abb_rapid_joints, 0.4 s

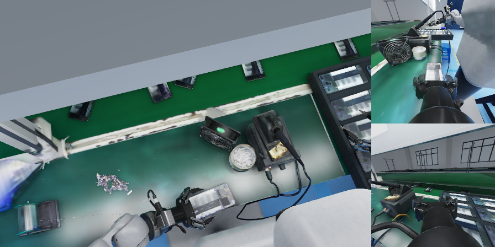R joints -106 69 98 117 38 -24 -68, 296 -437 136, 88 39 -26, 39 -92 -5, 88. L joints 152 -4 -76 -143 -36 6 23, 174 48 12, 10 -80 -59, -99 -12 0, 87. Camera 135 136 1042, 29 -8 -95, -26 -97 0
T_ROB_R: MoveAbsJ [-106.1,69.1,98.5,116.7,37.7,-23.9,-67.5], vmax, fine, tool0;
T_ROB_R: g_MoveTo 87.8;
T_ROB_L: MoveAbsJ [151.9,-4.3,-75.7,-143.0,-35.9,6.3,23.3], vmax, fine, tool0;
T_ROB_L: g_MoveTo 87.2;

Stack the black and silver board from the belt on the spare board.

T_ROB_L: MoveAbsJ [150.6,-6.9,-77.5,-144.4,-37.1,8.0,25.8], vmax, fine, tool0;
T_ROB_L: g_MoveTo 87.8;
